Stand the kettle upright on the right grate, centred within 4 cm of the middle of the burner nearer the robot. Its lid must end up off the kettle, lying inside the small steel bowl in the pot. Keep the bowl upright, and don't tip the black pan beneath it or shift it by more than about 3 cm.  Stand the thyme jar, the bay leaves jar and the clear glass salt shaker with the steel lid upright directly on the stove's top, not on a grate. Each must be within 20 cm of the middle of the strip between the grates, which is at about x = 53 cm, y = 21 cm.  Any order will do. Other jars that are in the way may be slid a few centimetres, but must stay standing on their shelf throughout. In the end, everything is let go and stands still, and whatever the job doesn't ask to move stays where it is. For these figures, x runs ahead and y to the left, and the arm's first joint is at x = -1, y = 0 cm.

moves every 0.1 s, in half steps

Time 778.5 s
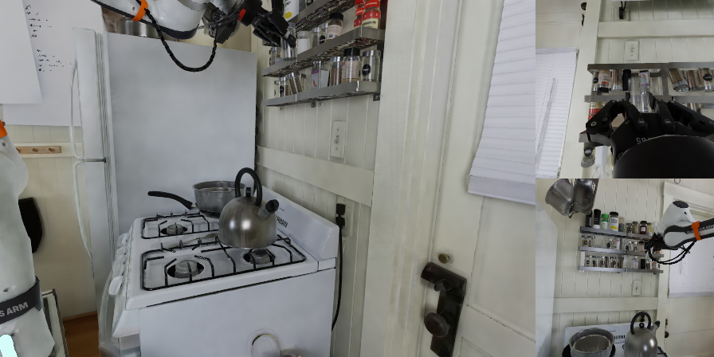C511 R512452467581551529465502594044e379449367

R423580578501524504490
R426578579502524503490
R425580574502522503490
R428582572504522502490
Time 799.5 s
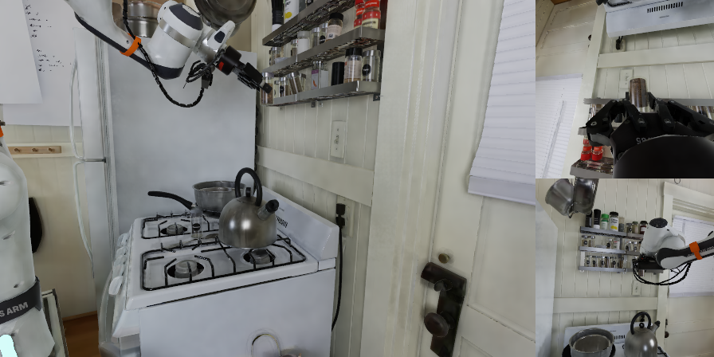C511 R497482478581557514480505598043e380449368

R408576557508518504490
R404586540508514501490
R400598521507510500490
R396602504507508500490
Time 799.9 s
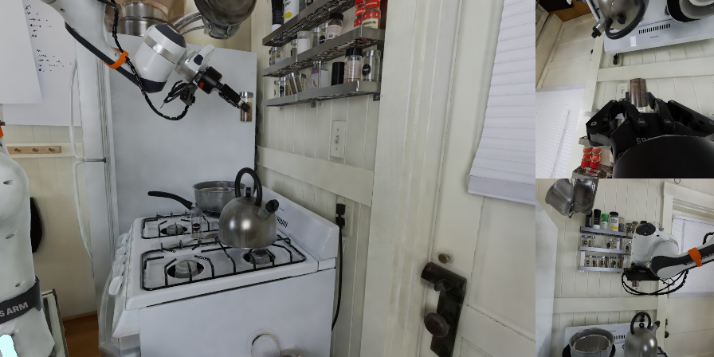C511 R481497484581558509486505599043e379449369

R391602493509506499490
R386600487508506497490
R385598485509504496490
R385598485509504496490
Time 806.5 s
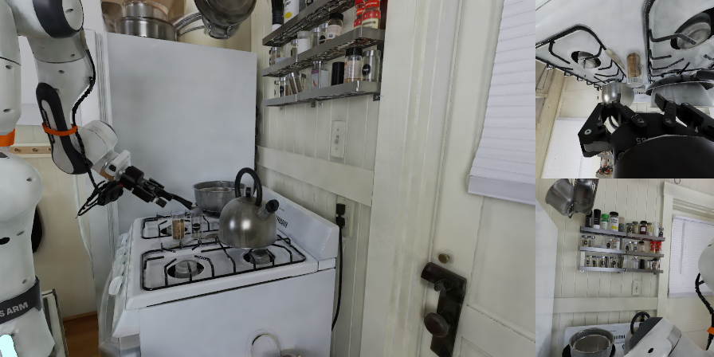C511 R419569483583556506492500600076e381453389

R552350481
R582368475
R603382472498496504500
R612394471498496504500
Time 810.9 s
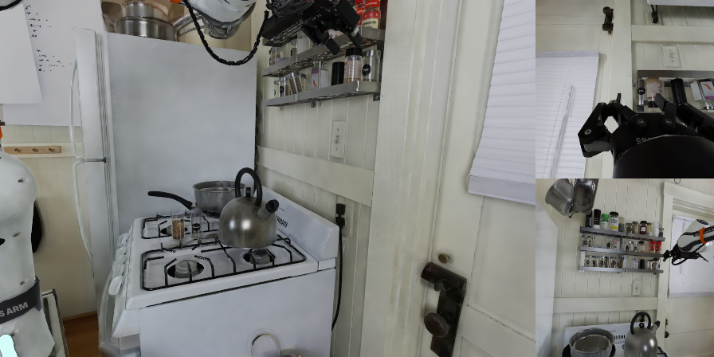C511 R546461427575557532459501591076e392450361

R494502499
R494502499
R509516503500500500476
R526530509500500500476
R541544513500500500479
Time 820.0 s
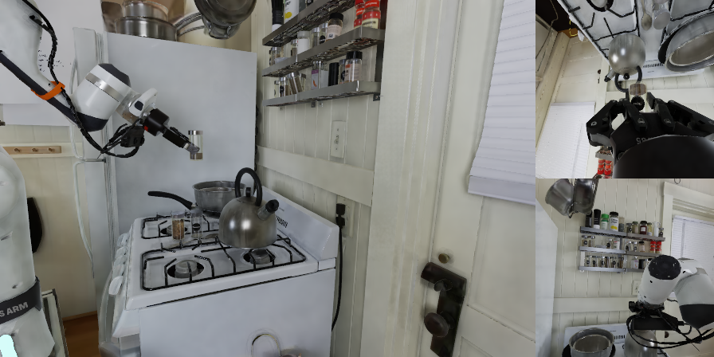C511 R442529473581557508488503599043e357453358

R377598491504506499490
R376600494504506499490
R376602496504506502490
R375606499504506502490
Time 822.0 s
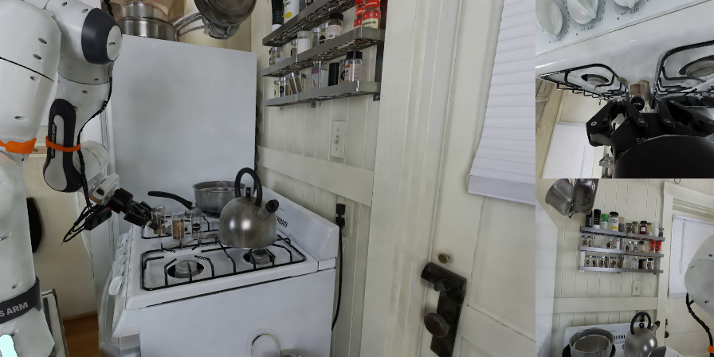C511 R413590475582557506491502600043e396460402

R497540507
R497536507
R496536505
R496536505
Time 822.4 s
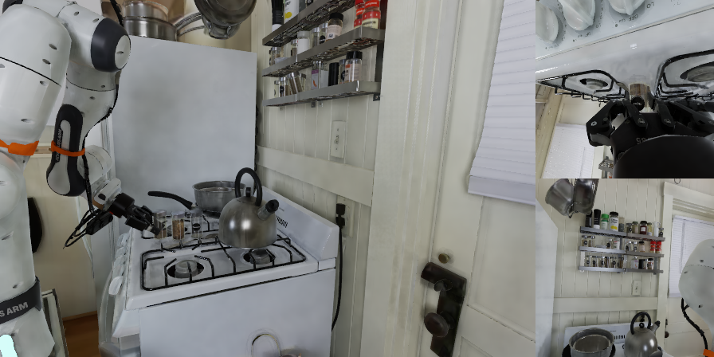C511 R413593476582557506491502600043e399462405

R495530503e501516526
R495522503e498512521
R493516505
R493512505
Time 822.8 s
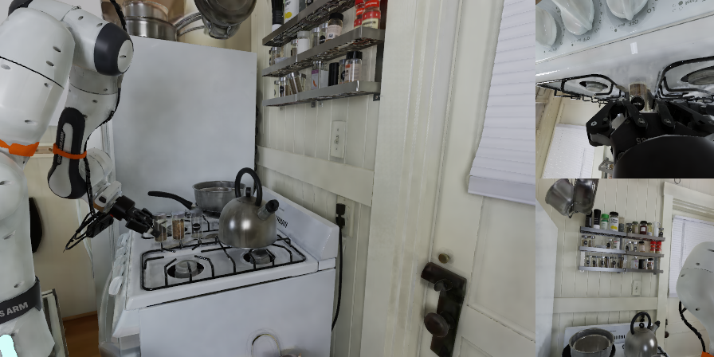C511 R413595476582557506491502600043e399463407

R493510505
R495512503
R495510503
R497510502
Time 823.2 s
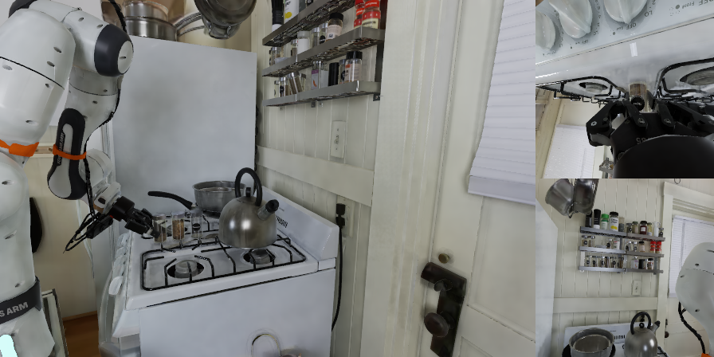C511 R413596476582557506491501600043e399464408

R498506501
hold
hold
hold
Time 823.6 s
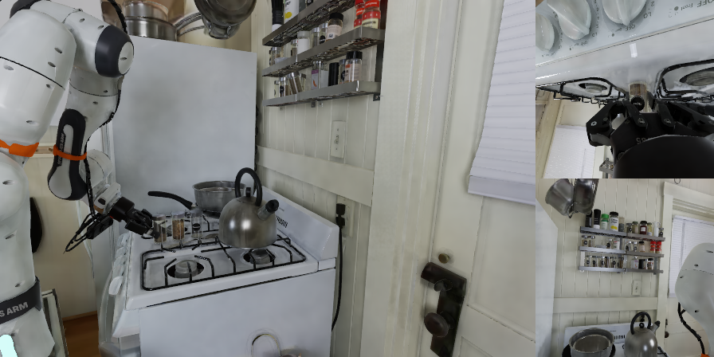C511 R413596476582557507491501600043e399464408

R499502498500500500517
R499502498500500500517
R499502498500500500517
R499502498500500500517
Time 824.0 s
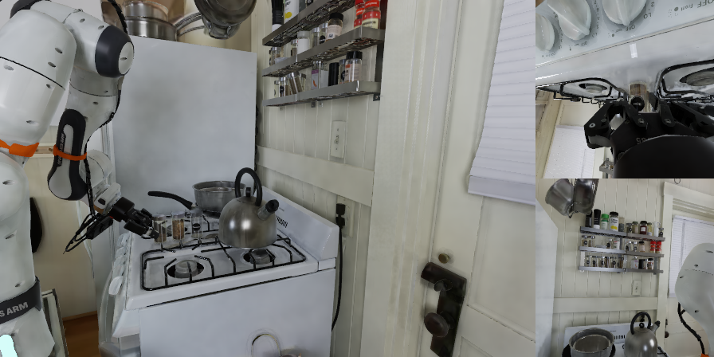C511 R413597476582557507491501600056e399464408

R500502500500500500508
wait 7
R482486498
R463472496
R449454494500502500500
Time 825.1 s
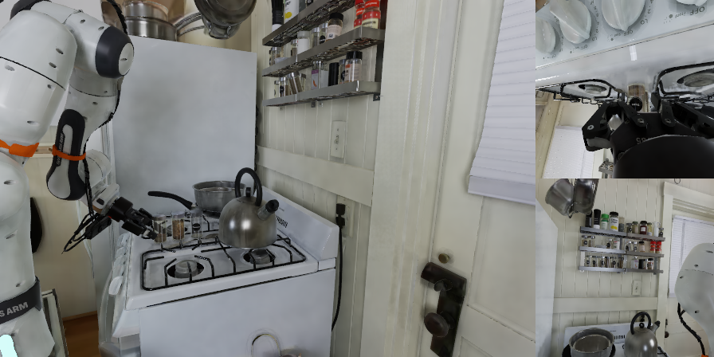C511 R410596477581558507491501600060e398463408

R444436490501504502500
R460398489502510506500
R479366488503514508500
R501338487505516514500
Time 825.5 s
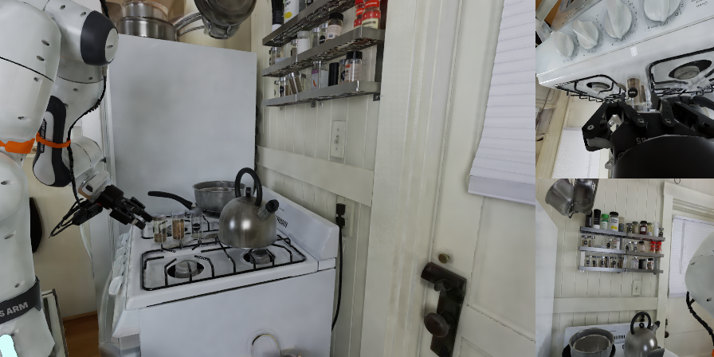C511 R402586477578562503498498600060e390458400

R516322489506518515500
R545320481510520518500
R567324473513522518500
R596342463516524520500e361500346
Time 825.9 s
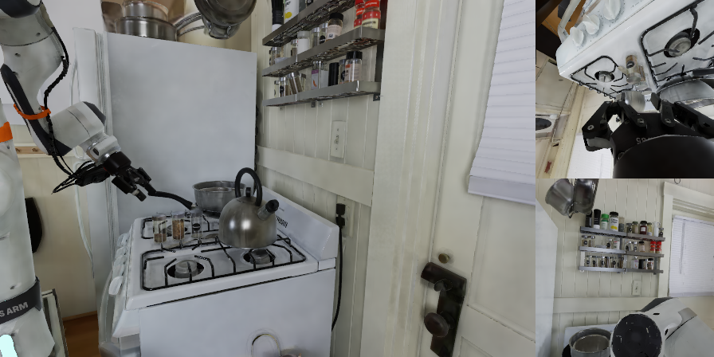C511 R407562477569572496512494599060e370451377

R613362453516528523500e408506379
R620386445515530529500
R618402445514530534500
R614414454515530536500
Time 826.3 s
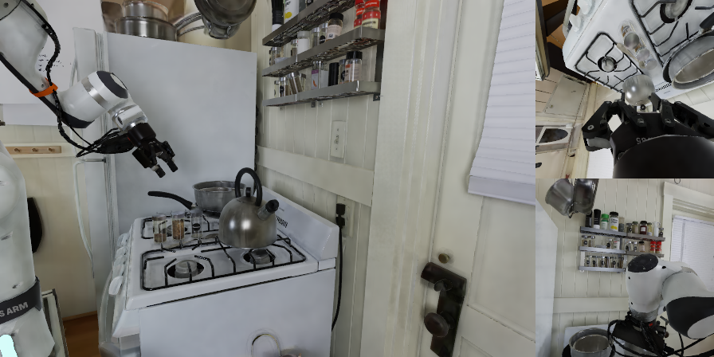C511 R426543470558581491531488594060e362451364

R614416464516530537500
R615424476515532539500
R618432481513534540500
R623446495512534542500
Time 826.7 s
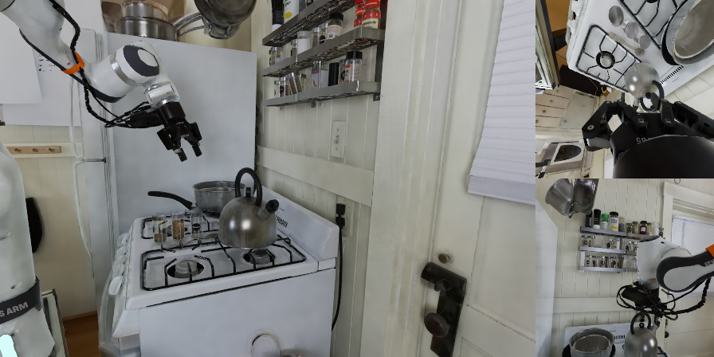C511 R445530466542590492550485586060e366450364

R625460508512534545500
R630476522512532545500
R633486534513532547500
R632492542513532547500
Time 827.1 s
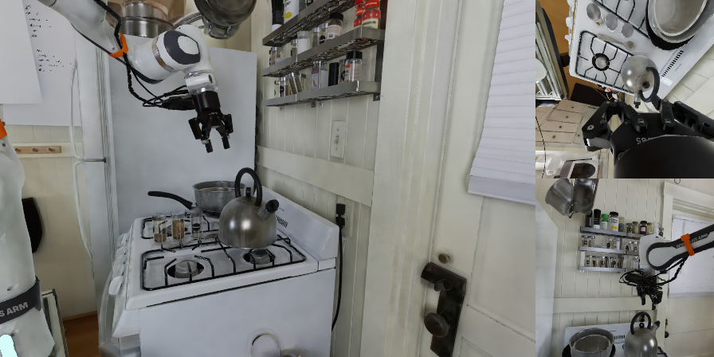C511 R465525466523597494567489573060e380449372

R632494547513532547500
R611494544511526541500
R592494541512520535500
R553494534508512526500
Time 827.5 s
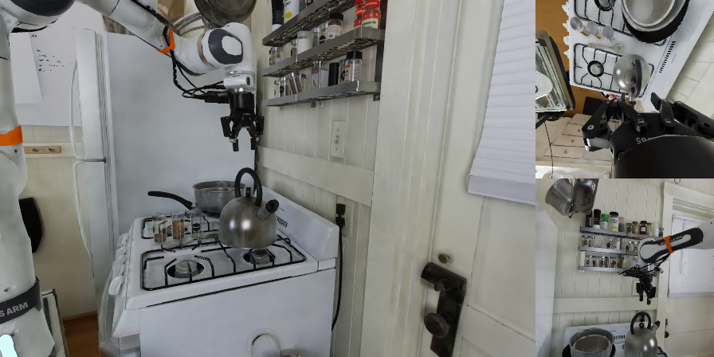C511 R483525470506600498579496561060e397452381

R522492524505504518500
R500488517504500512500
R488488511501498509500
R486488507501498509500
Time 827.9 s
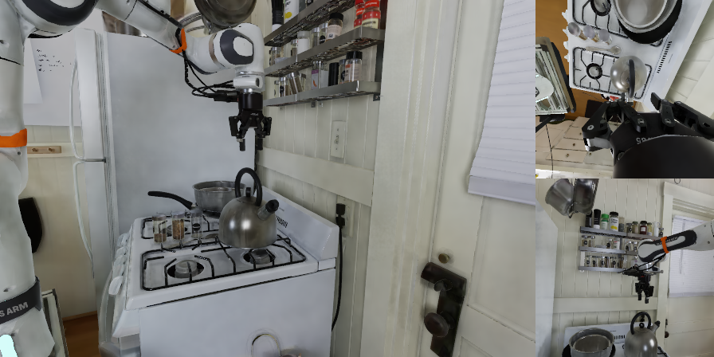C511 R486525472503600499580498560060e402454384

R485492506501498509500
R489496505502498506500
R495500503
hold
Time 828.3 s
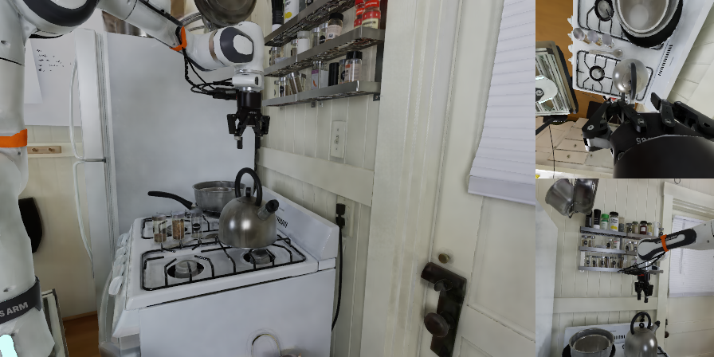C511 R485524473500600499580500560060e403454384

hold
hold
hold
hold
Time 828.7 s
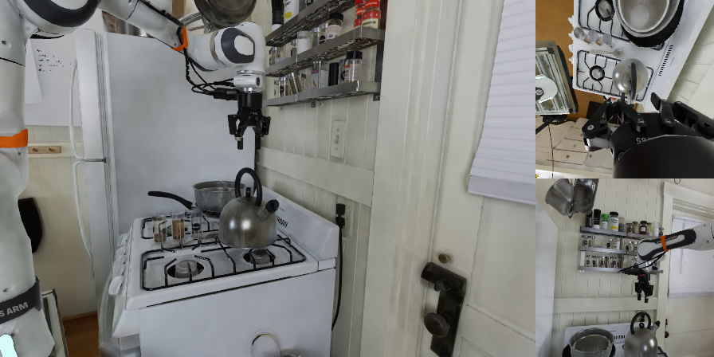C511 R485524473500600499580501561060e403454384

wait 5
R502522496500498500500
R504546495500496500500
R505576494500492500500
R507596493502492499500
R507598493500492497500
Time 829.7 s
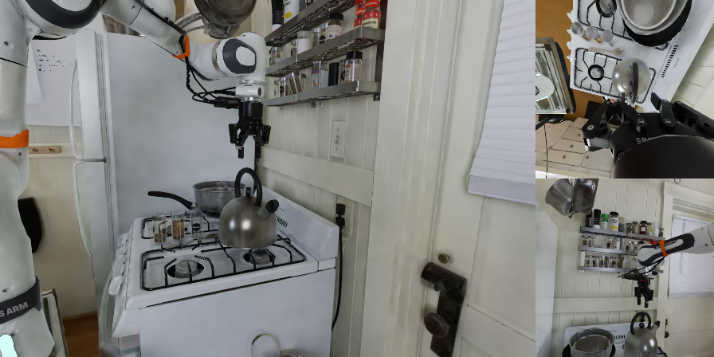C511 R485533472498600499578502563060e404455385

R506590491500492497500
R504560492502494496500
R504534492501496494500
R504514495
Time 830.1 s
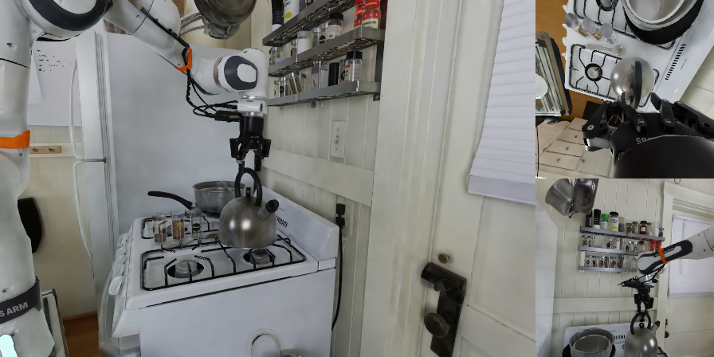C511 R486542472498600499576502565060e406455385

R504506495
R504504495
R502504496
R500504493
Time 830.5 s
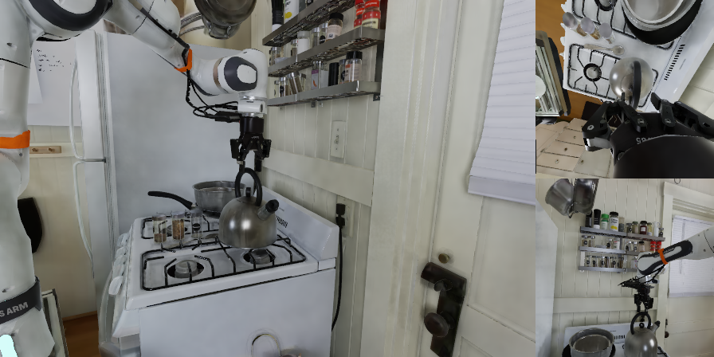C511 R486542472499600500576501565060e405455385

R499502491
R499500491
R498498494
R500498497
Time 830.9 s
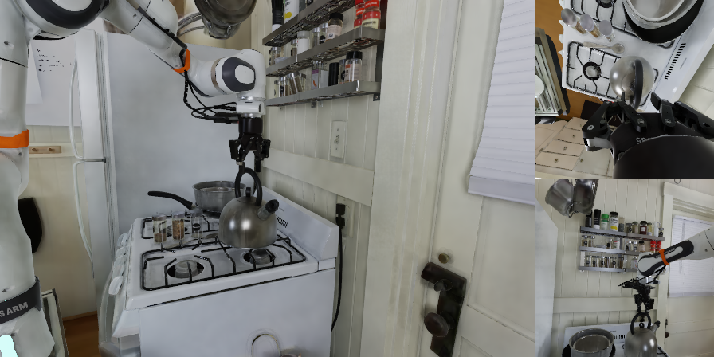C511 R486543471500600499575500566060e404455384

hold
hold
hold
hold
R501502502501500502460
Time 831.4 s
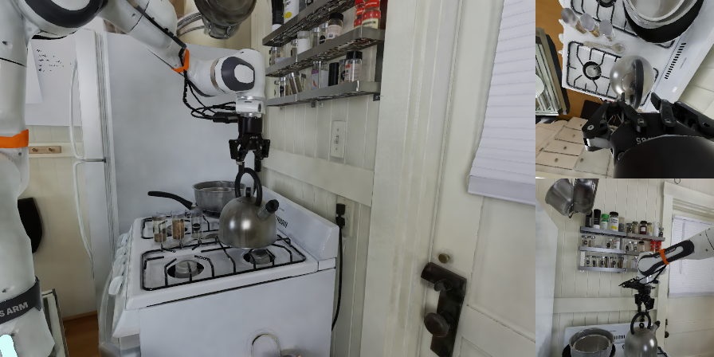C511 R486542471501600499575500566059e404455384

R501502502501500502460
R501502502501500502460
R501502502501500502460
R501502502501500502464
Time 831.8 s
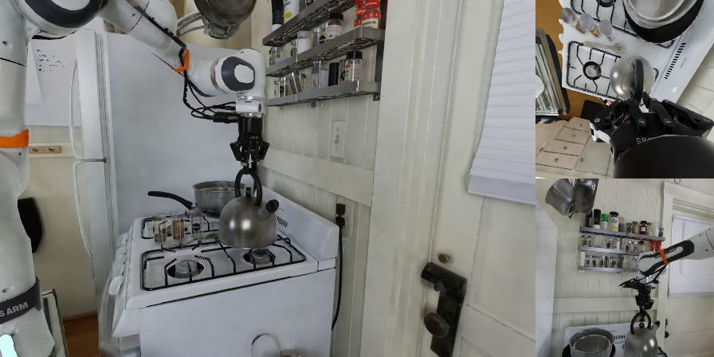C511 R486542471501600499576500566022e404455384

R501502502501500502474
R501500502501500502482
R501500502501500502482
R501500502501500502482
R500500503
R500500503
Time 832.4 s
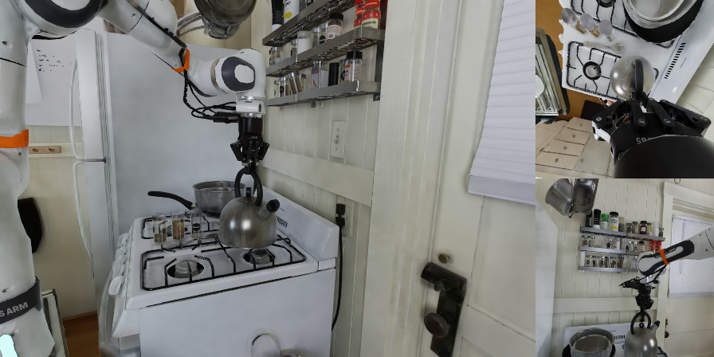C511 R486542471500600499576500565018e404455384

hold
hold
R500478503
R498456501
R475448486500504500490
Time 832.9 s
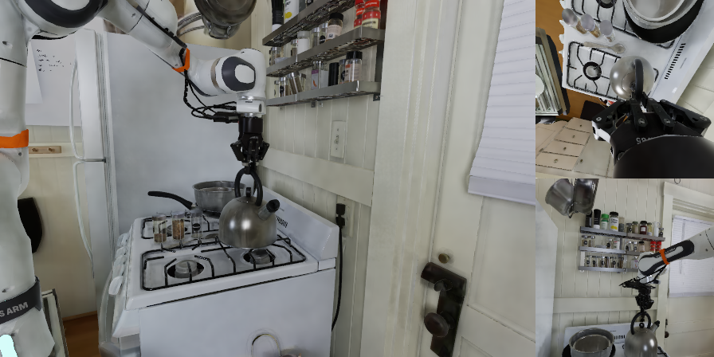C511 R486542471500600500575500566018e403454384

R452440470500506500490
R420444444499510498490
R392450422498514497490
R372458404498518497490
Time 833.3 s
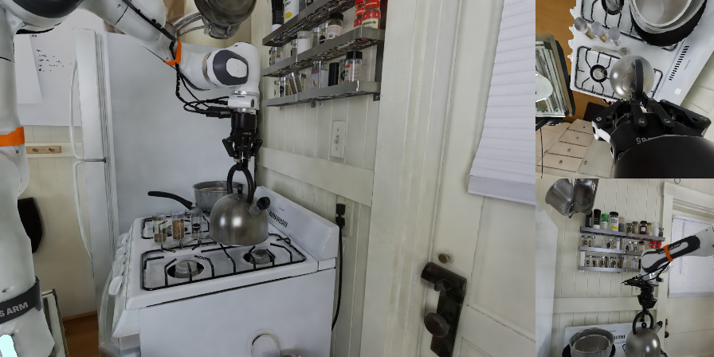C511 R478539467497600500577502564018e397452380

R362464396497520495490
R360468393498522494490
R363470393497522492490
R366472398499522491490
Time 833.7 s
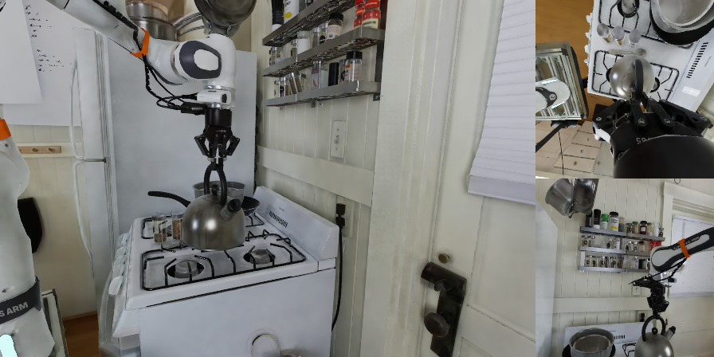C511 R461538454496600500581503559018e379449370

R369474403499522491490
R392482419500520493490
R415490435500518493490
R446504457500514493490
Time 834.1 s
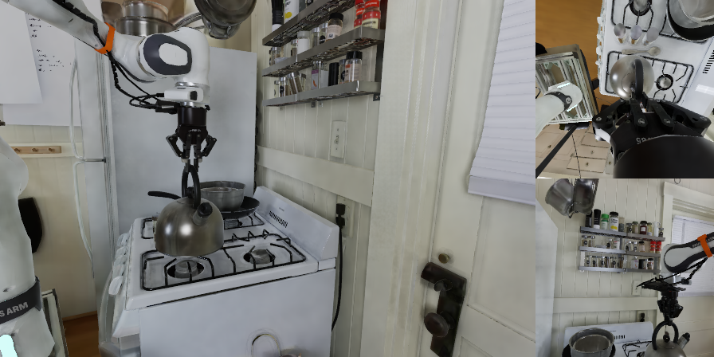C511 R446538444497600499584503554018e363451361

R467514474500512493490
R484514487501510494490
R493510497503508493490
R497504502503508493490
